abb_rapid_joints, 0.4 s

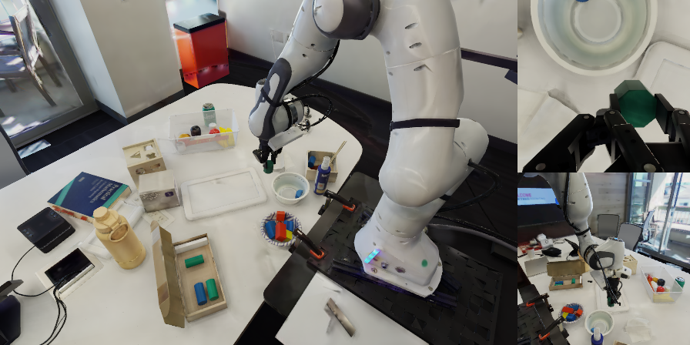R joints -16 32 -1 -131 -1 160 -2, 479 -137 143, -7 2 -100, 25 97 0, 39. Camera 34 516 904, 42 -55 -72, -80 -61 0
MoveAbsJ [-15.8,31.9,-0.6,-131.1,-1.1,159.7,-1.7], vmax, fine, tool0;
g_MoveTo 38.5;

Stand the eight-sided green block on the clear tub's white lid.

MoveAbsJ [-5.2,43.8,0.1,-119.6,-2.5,161.4,3.9], vmax, fine, tool0;
g_MoveTo 0.0;
